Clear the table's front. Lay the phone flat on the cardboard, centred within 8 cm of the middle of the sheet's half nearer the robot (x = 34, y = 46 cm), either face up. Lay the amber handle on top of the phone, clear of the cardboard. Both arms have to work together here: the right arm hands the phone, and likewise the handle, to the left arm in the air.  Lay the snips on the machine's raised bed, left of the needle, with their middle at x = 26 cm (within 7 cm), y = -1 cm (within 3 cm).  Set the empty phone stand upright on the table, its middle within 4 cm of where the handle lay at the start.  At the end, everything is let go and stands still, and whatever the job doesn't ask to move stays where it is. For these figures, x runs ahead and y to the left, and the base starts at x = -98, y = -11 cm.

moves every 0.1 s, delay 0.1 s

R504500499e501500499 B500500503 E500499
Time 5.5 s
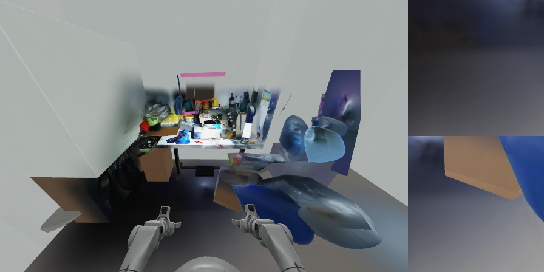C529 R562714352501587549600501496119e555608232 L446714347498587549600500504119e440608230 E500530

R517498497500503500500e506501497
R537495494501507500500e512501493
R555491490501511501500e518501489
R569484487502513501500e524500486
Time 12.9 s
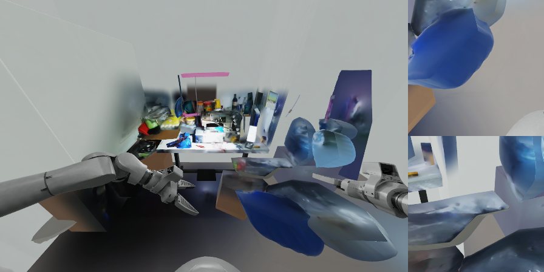C529 R646610348526558577594502467119e609587207 L492633336569572511520496402119e382543263 E500530

B521508499
B521508498
B521507498
B521507499
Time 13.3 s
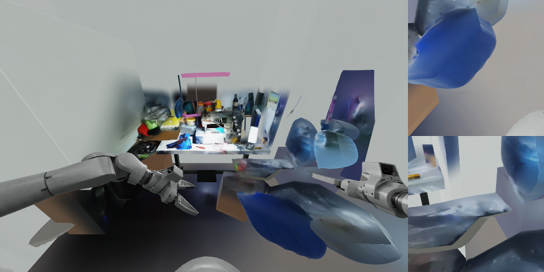C530 R644610347527558577594502466119e607588206 L491633337569572511520496402119e380543264 E500530

B522507499
B522508498
B522508499
B522508499
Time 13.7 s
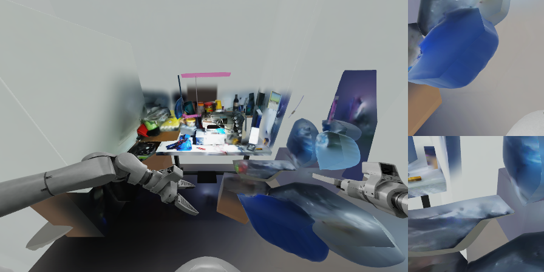C529 R644609348526558577594502467119e607586207 L490632336569572511520496402119e380542263 E500530

B522508498
B521507498
B521507498
B521507499
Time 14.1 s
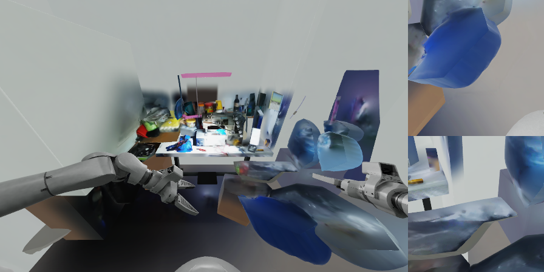C530 R647610348526558577594502467119e611587207 L494633336569572511520496402119e383543263 E500530

B521508499
B522508499
B522508499
B522508498
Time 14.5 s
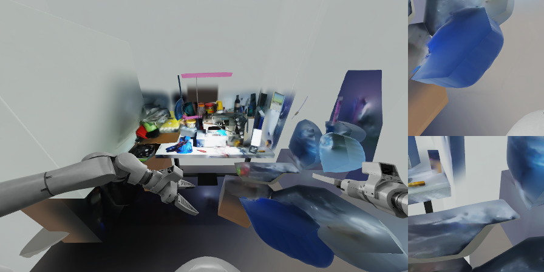C528 R645609344528558577594502465119e606586204 L492632336569572510518496402119e380542265 E500530

B522507498
B522507498
B521507499
B521508499
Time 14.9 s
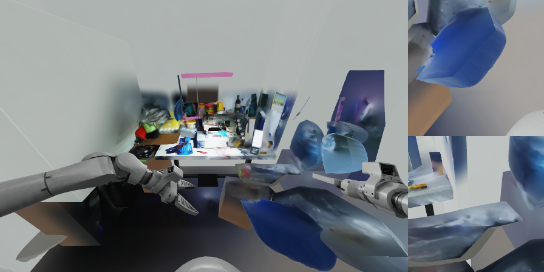C529 R645607345528558577593502464119e605585205 L492630337569572510518496402119e379540267 E500530

B521508499
B521508499
B522508498
B522508498
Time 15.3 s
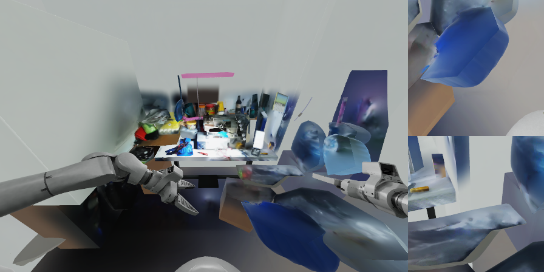C529 R645613346527558577594502465119e606590205 L491636336569572510519496402119e380546265 E500530

B522507498
B522507499
B522507499
B521508499
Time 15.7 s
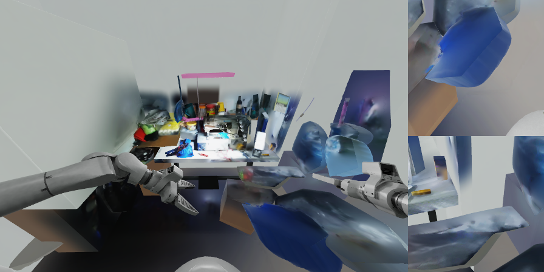C529 R644609346527558577594502466119e606586205 L490632336569572510519496402119e379542264 E500530

B521508498
B521508498
B521508498
B522507499
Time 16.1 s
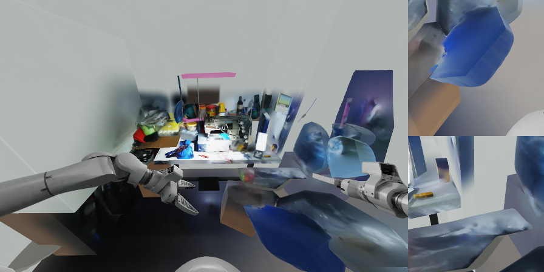C529 R644609349526558577594502467119e608586208 L491632338569572511520496402119e380542265 E500530

B522507499
B522507499
B522508499
B521508498
